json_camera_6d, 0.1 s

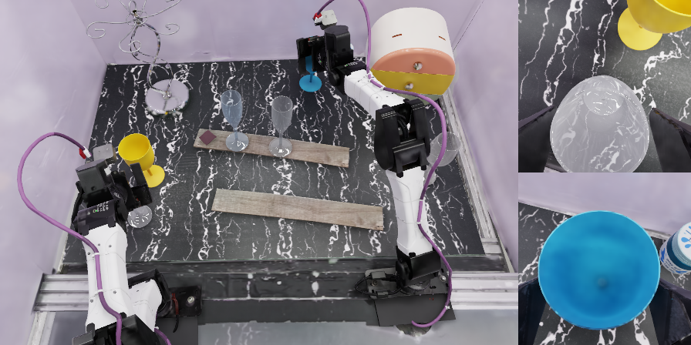R 167 -350 1130, -25 -57 78, 96 -27 11, 90. L -333 62 927, -23 -23 95, 94 -32 14, 90. Camera 962, -3 -47 -88
{"right": {"position": [0.167, -0.350, 1.130], "rotation": [-0.146, -0.777, -0.612, 0.957, -0.267, 0.110], "gripper": 0.090}, "left": {"position": [-0.333, 0.062, 0.927], "rotation": [-0.271, -0.919, -0.288, 0.936, -0.321, 0.145], "gripper": 0.090}}

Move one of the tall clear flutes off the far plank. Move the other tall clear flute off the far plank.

{"right": {"position": [0.171, -0.349, 1.086], "rotation": [-0.143, -0.767, -0.626, 0.957, -0.268, 0.109], "gripper": 0.091}, "left": {"position": [-0.324, 0.067, 0.887], "rotation": [-0.272, -0.921, -0.278, 0.936, -0.321, 0.147], "gripper": 0.091}}
